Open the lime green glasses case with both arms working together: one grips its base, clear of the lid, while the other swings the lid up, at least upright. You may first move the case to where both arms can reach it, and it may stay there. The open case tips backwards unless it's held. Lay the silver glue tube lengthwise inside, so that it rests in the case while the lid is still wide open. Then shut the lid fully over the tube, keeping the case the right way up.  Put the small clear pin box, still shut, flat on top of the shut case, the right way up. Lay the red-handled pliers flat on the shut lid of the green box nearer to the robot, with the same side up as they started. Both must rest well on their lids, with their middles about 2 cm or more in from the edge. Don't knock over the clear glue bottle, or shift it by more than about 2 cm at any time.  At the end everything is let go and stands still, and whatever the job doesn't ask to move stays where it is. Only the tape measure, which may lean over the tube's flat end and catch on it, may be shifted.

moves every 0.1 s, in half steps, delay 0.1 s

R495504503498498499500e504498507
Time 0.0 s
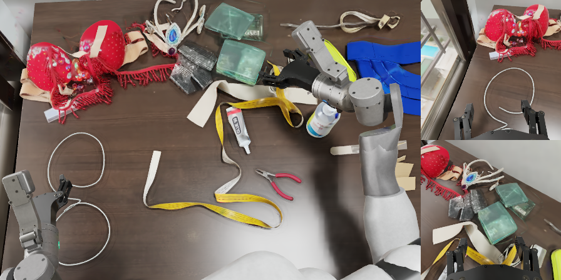C571 R536732373443555561573500568072e590726262 L413737306474558577595500532072e444726184

R483512509494492498500e517490526
R470528516489486495500e535478552
R474544524484484489500e550464571
R495560532478486483500e560448585
R532572541473494477500e567430591
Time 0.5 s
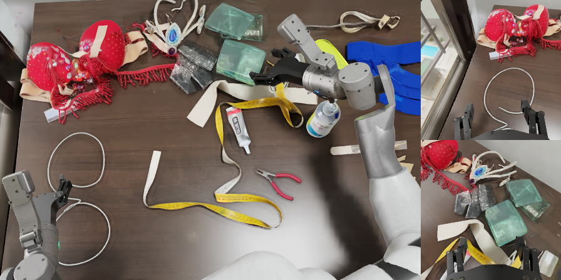C571 R530739376440563549566505575072e597720272 L413737306474558577595500532072e444726184

R577574548473502471500e570414588
R626568554472512467500e566404578
R666552560475522465500e562398564
R689530558481528467500e555400548
R688510548485530473500e545412532
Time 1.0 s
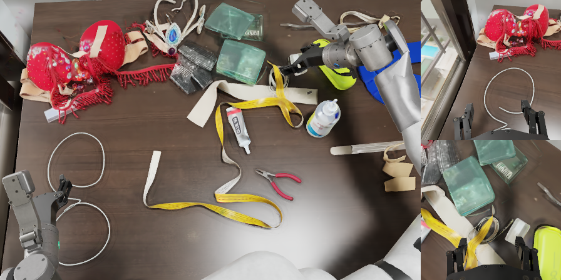C571 R556754388461585535574506567072e613700291 L413737306474558577595500532072e444726184

R659496535490528478500e532430518
R603492520494518486500e520456510
R543494509498506493500e507482504
R510498501
hold
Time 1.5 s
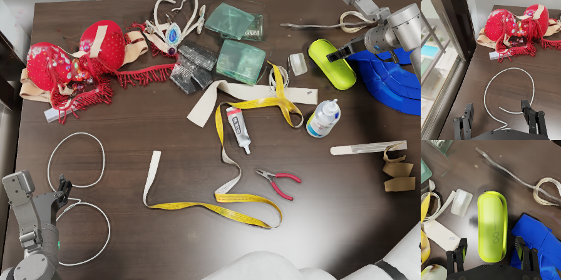C571 R582754394478591534583500555072e619687295 L413737306474558577595500532072e444726183

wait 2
R501530502500504500500 L515508484500510500500
R503560505 L529514467500522500500
R500566500498504501500 L525518464500520500500
R502566501 L527520460500520500500
R500568506500504500500 L534522456500526500500e460436423
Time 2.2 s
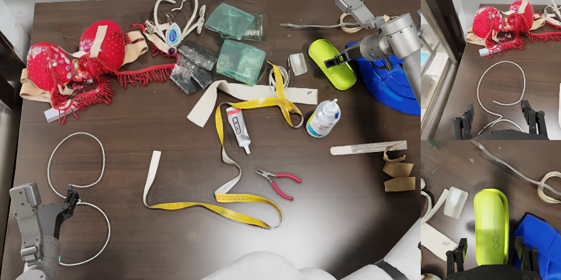C571 R583764394478591534585500553072e616691295 L418739302485557581598499519072e440720173

R499554502 L523518463498520501500e465446442
R495542503 L527520460498522501500
R496542507 L539520453500528500500
R495534503 L540530443499532502500
R496520499e496498505 L542530444500532500500
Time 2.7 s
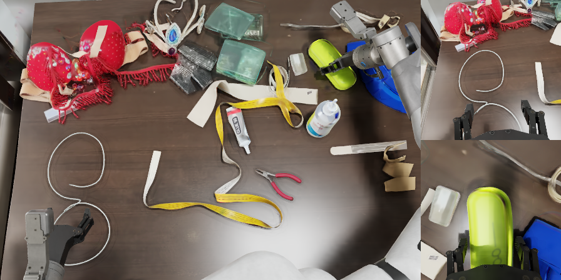C571 R583776395479591535586500552072e612695296 L427743292504555583600499496072e433706158

R498506501499500502476 L541532441498530499500
R504502501500500500476 L538530442498530501500
R503468503502500501484 L537528444498530501500
R501438502502500501486 L536526448498530499500
R501444504502500499486 L523520465500518500500
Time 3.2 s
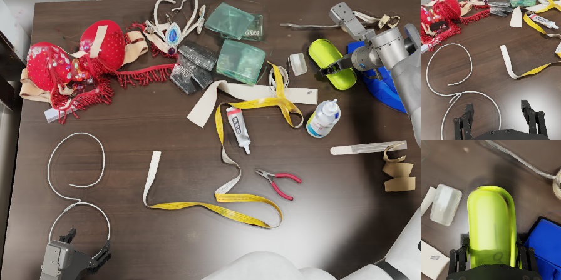C571 R582775395478592534586501552063e612694297 L439749279528555579595499468072e430693149

R499448504501500498486 L520520466499516502500
R498448499 L525518464500520500500
R500442506 L523518465498520499500
R498466506 L510512480498510499500
R497472503 L509508484500508500500
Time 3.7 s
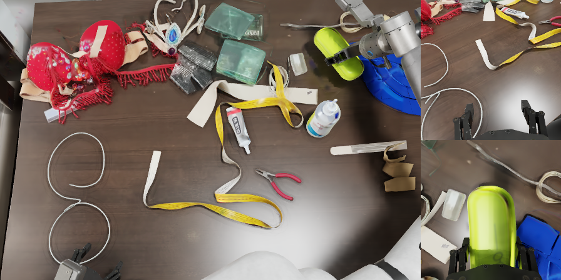C571 R583763395479592534586500551063e616689296 L445752271540554574588499453072e429687147

R498472501e514476502 L513508483502510501500
R499468504e514472502 L511510483499510502500
R503476503 L508508486498508501500
R498480501 L508506488500508500500
R498482501 L507506490500506500500
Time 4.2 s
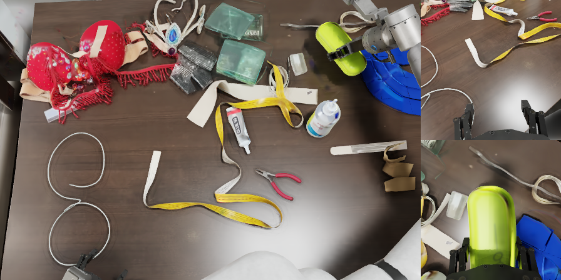C571 R583757395479592534586501551063e619685297 L448754267546554571584499446072e428686147

R499480504 L507508490500506500500
R499480504 L510506488500506500500
R499482504e508480502 L507506490500506500500
R497488503e508482502 L504504493
R503494503 L499504498
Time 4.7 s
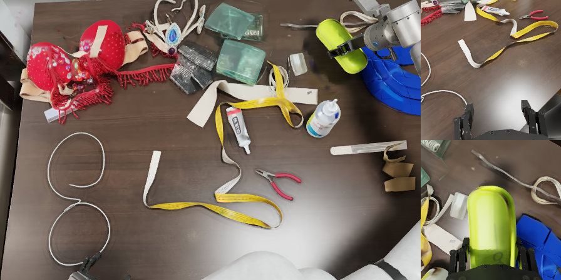C571 R583754395479592534586501551063e619683297 L450755265549554569582499442072e428685147

hold
hold
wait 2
R489500501502498501490e500500500
R466506496501494502490e495504503
R428514489501486504490e487510509
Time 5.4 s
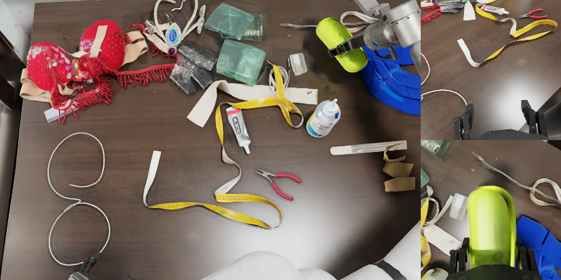C571 R581753395478591535585500552063e619682298 L449755265549554568581499442072e427685147

R387520481502480507490e479516515
R350524470502474509490e471518521
R323522456502470509490e463518527
R299516440503464509490e457518531
R282508420505460512490e450516533
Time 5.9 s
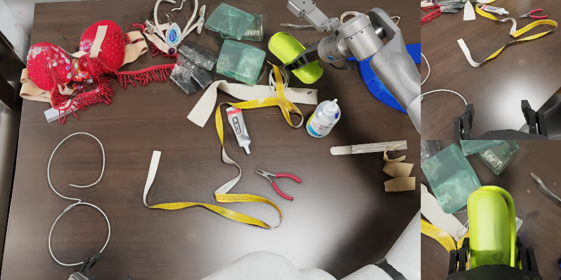C571 R549759388467589530573504568063e613686302 L449755265549554568581499442072e427685147

R272500397504456514490e445514538
R275494372505454512490e438508540
R284488348503454511490e433502543
R303484329503452509490e429494543
R331482316505452506490e427486543
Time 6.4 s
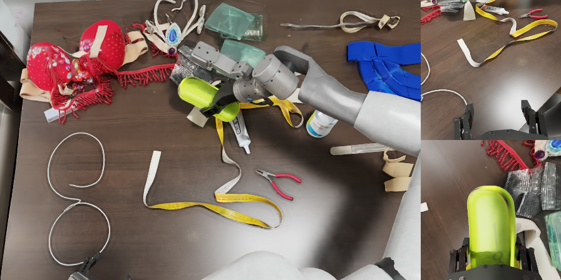C571 R495759358449584517543508590063e599688311 L449755265549554568581499442072e427685147

R364486305503452503490e427480541
R399492305504454499490e428472537
R437500312504458495490e430466533
R470508326504462493490e435462529
R500516348505466489490e441460524
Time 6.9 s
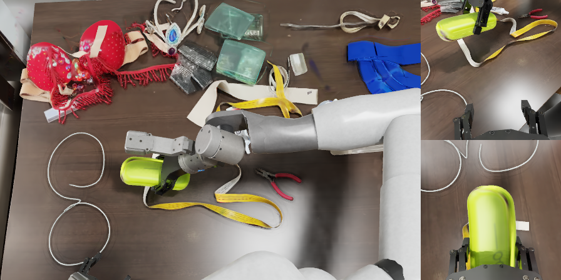C571 R469758310446584499507506600063e582682320 L449755265549554568581499442072e427685147

R524520370506468487490e444460519
R535520396508474488490e452462515
R542520421508480488490e459464511
R541518439505482489490e466470509
R535514460505486491490e475476505
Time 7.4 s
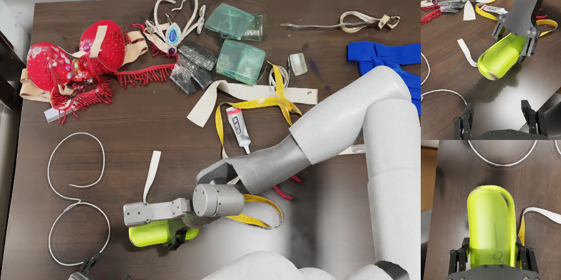C571 R476763283457590492485501599063e570673324 L449755265549554568581499442072e427685147

R521508479504492495490e484486504
R507502492e491494502
hold
hold
hold
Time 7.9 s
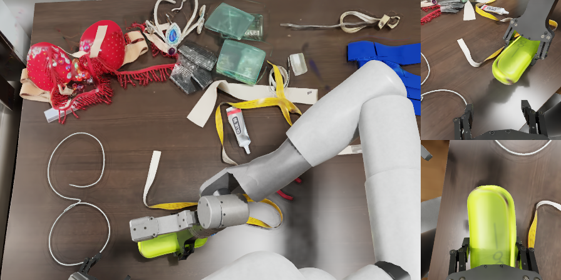C571 R480765279460591492481500598063e567671325 L449755265549554568581499442072e427685148

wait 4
R500530500 L511518505500510500500
R500558500 L521534513500522500500
R504558499 L517530513500520500500
R503540497 L514530515500520500500
R501530498 L519532514500520500500
R502526499 L516530515502518501500
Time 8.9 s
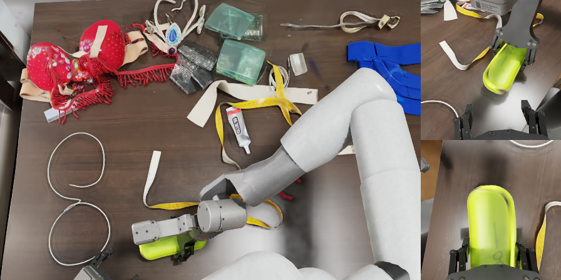C571 R479774279459591492480500598063e565675324 L454763267560554559570499429072e421690155

R502516501 L511514512502510499500
R502508501501502498514 L507512511502508499500
R499502502500502500511 L508514509502510501500
R499502502500500500508 L510514509500508500500
L508510509500506500500
